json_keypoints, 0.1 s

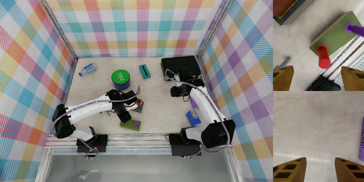R 267 -257 174, 34 6 -94, 14 -99 -1, 39. L 130 93 147, 5 -4 -100, -83 -56 -2, 67. Camera -172 1 967, 50 1 -87, -1 -100 -1
{"right": {"points": [226.2, -264.5, 286.1, 263.3, -228.1, 174.0, 271.4, -286.5, 173.2]}, "left": {"points": [123.9, 98.2, 266.7, 93.5, 68.6, 146.3, 166.0, 117.1, 147.6]}}

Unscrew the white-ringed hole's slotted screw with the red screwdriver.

{"right": {"points": [224.7, -274.8, 280.1, 265.0, -240.0, 168.4, 272.7, -299.5, 168.8]}, "left": {"points": [117.4, 99.8, 248.4, 80.9, 76.2, 128.3, 154.8, 122.9, 128.5]}}
